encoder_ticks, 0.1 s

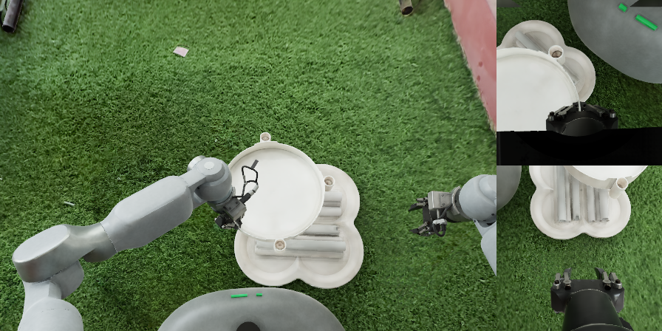R joints -50 25 6 86 -17 -9 -70, 391 -460 198, 8 11 -99, 99 -8 7, 56. L joints 13 -62 45 -81 23 3 75, 383 34 153, -16 -19 -97, -69 73 -3, 4. Camera 147 -1 1211, 38 0 -92, 0 -100 -1
1478,2333,2120,3023,1858,1950,1253,56,2199,1341,2564,1125,2308,2083,2904,4

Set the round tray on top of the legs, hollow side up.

1478,2333,2120,3023,1858,1950,1253,56,2177,1258,2623,1138,2352,2041,2935,0
